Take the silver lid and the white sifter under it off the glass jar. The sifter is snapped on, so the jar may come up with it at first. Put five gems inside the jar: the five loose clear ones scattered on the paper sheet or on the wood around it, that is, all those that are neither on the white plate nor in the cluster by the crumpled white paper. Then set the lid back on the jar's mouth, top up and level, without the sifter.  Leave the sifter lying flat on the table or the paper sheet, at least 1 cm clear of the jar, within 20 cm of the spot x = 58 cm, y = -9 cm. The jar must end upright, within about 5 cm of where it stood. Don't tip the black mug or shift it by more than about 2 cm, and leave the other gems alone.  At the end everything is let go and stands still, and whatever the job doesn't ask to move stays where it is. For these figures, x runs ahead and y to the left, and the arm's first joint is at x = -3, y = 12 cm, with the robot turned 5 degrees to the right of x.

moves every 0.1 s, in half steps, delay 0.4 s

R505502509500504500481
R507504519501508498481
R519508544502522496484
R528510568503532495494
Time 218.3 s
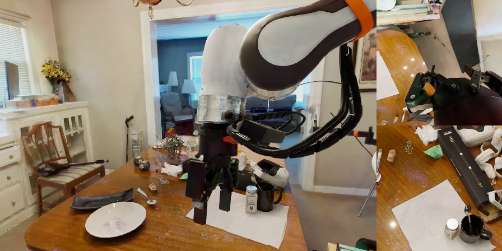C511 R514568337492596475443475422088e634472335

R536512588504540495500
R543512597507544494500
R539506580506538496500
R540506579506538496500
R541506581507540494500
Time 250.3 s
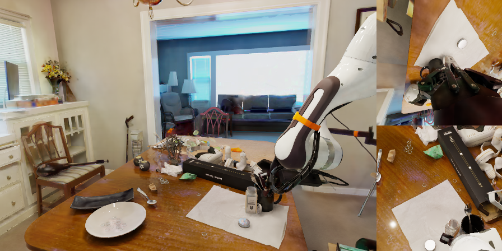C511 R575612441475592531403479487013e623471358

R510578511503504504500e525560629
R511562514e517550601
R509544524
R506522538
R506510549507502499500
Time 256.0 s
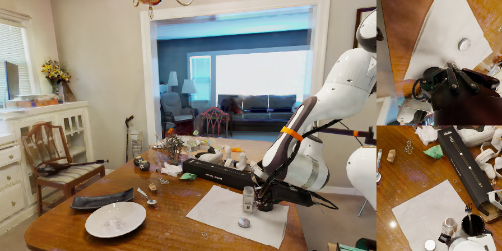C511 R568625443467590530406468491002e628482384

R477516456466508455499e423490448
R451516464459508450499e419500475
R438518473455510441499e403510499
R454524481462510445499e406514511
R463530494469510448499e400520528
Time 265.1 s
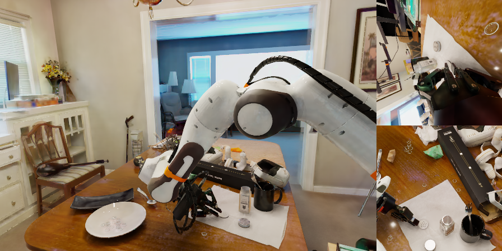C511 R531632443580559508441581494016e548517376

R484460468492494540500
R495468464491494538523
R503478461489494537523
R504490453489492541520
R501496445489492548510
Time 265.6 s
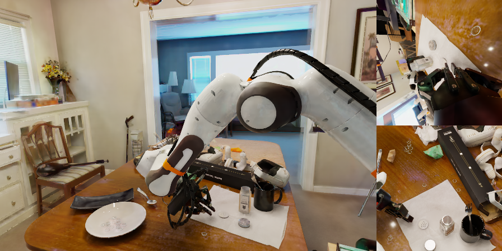C511 R524630442572568509432573493016e550513375

R502498435489492552500
R501494428488490554500
R503492424488490554500
R504490422490490555500
R504490422490490555500
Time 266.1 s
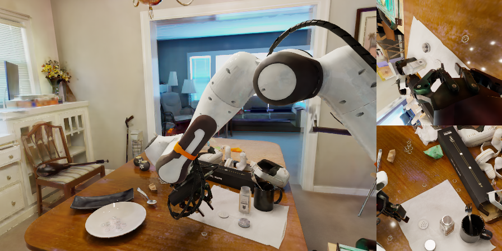C511 R519628438554584507417555488039e559500373

R504490422490490555500
R507490433492490549500
R510488445493492543500
R514498456496494531500
R513506462499494522500
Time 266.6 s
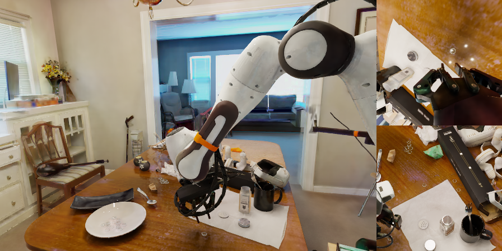C511 R515630428524597503405524482038e570489371

R514506469500494513500
R514510476500496509500
R512512484501496507500
R511514490502496505500
R511516492502496505500
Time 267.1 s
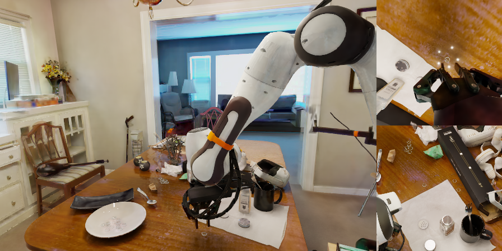C511 R513632421504600499402503479038e577484370

R511518492
R511520492
R511520492
R510516494
R508510493
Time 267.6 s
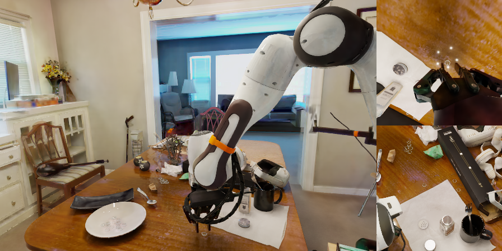C511 R514634420502600499402502479038e576485370

R508506493
R507502494
R507500494
R507500494
R508500493
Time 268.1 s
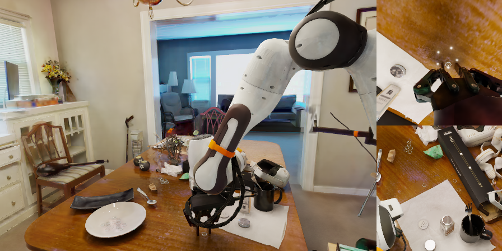C511 R514637419502600499402502479038e575486371

R508500493
R507496494
R507496494
R507496494
R504496495
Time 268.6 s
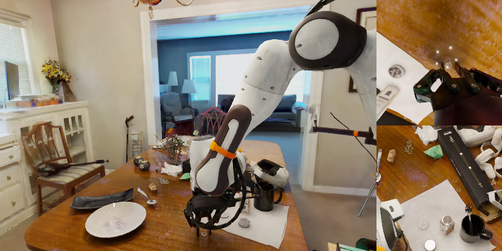C511 R514638419500600500403500478038e575486372

R504496497
hold
hold
R497496501
R496496503
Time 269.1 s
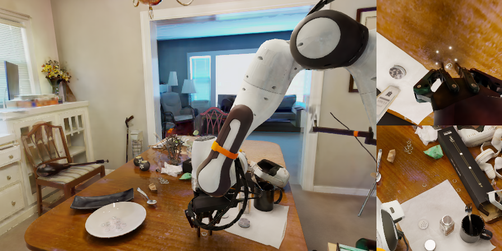C511 R515638419500600500403500477038e576486371

R497498501
hold
hold
hold
R499500502500500500462
R499500502500500500462
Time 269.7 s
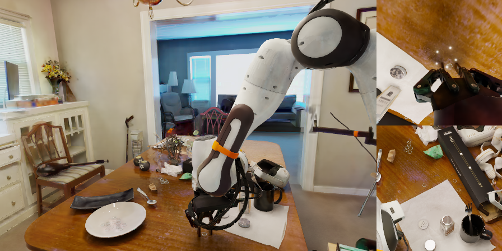C511 R515637419500600500403500477038e576485371

R499500502500500500466
R499500502500500500476
R499500502500500500485
R499500502500500500485
R499500502500500500485
hold
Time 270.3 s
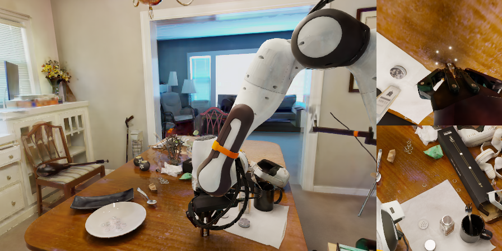C511 R515637419500600500403500477016e576485371

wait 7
R500490500
R502478501
R521456512
R537440524
R568424543
R593416552
R610412556
R618412555
R617412553
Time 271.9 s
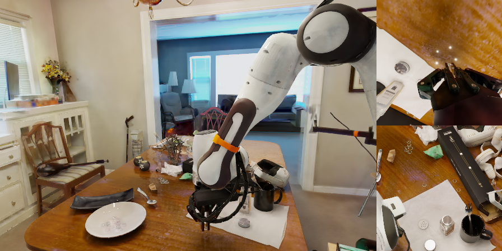C511 R517632422500600500403500477015e580483370

R614414549
R603432544
R594448540
R587464536
R560482522
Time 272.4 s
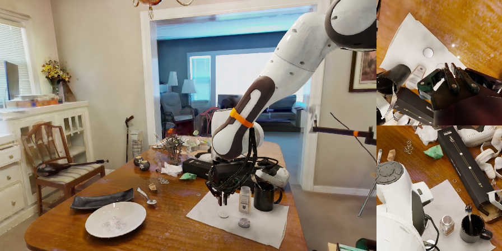C511 R535616435500600500403500478015e594476366

R561492524
R561500526
R563502530
R558502527
R549506523
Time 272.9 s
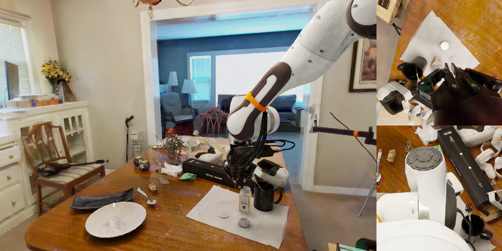C511 R551606445499600500403499478015e603473362

R538510518
R531512514
R524514514
R521516512
R515522509
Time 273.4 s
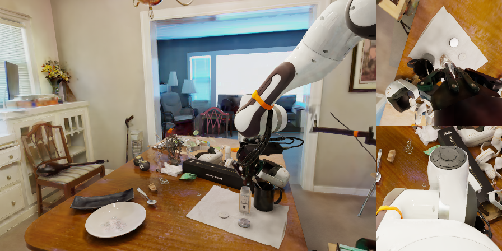C511 R560606450499600500403499477015e605473363

R512528508
R508532506
R507534508
R506530510
R506524511
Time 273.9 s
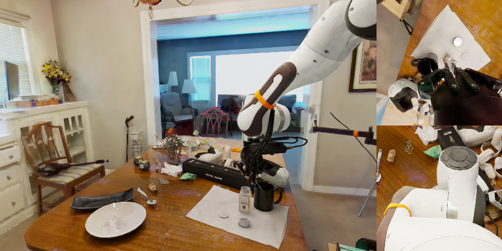C511 R564606452499600499403499477015e605473363

R506518511
R504516511
R504514511
R505514509
R503512504
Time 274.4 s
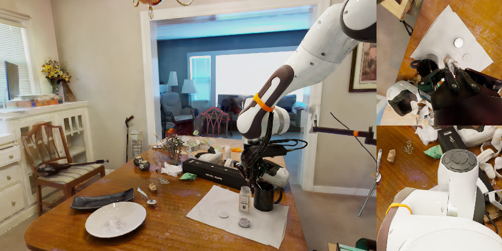C511 R564609451500600498403499477015e604473365

R500506500
hold
R496498498
R496496498
R498496499
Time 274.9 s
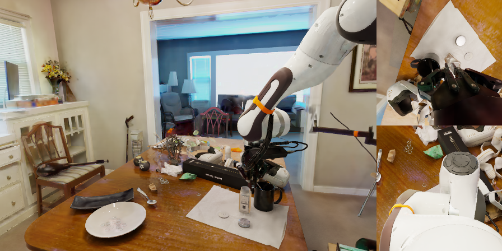C511 R565611453500600500403500477015e603474366

hold
hold
hold
hold
hold
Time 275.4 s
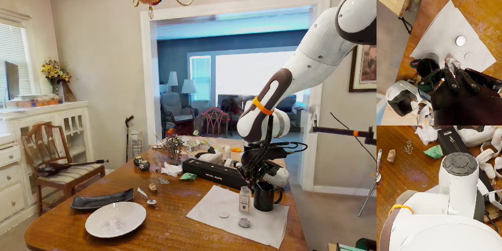C511 R565611453500600500403500477015e603474366

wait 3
R489492499
R482490500
R478490501
R482492500
R484498501
R484502501
R481506502496506498490
R477508502496506498490
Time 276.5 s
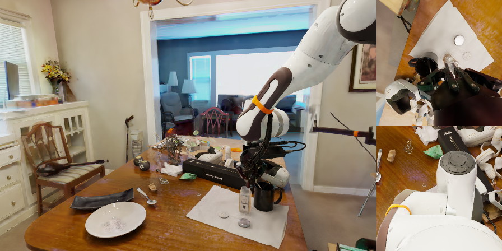C511 R563610453499600501403499476015e603474366

R479510501496506498490
R483510503497506496490
R488512503495506496490
R489512504495506496490
R492512503495504496490
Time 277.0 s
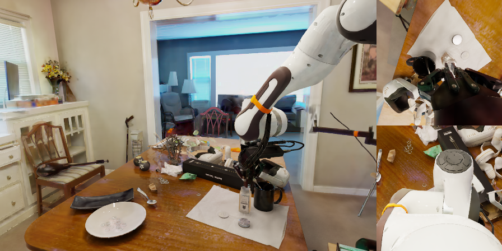C511 R561609453499600501403499475015e602474366

R492512503495504496490
R494510504
R497508505
R500504504
R504500502
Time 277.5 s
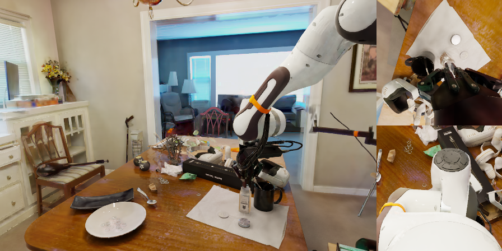C511 R560609453499600501403499476015e602474366

R504498500
R504496500
R503496499
R503496499
R502496496
